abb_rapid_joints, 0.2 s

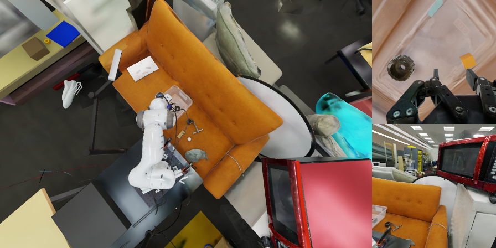R joints 45 71 3 -97 -16 168 13, 368 434 83, 1 -1 -100, -74 68 -1, 52. Camera 242 -9 1575, 11 12 -99, 75 -67 0
MoveAbsJ [44.6,71.0,3.2,-97.3,-16.1,168.0,13.2], vmax, fine, tool0;
g_MoveTo 51.7;

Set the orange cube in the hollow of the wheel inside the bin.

MoveAbsJ [45.8,70.6,4.3,-98.0,-21.1,168.0,5.7], vmax, fine, tool0;
g_MoveTo 52.0;
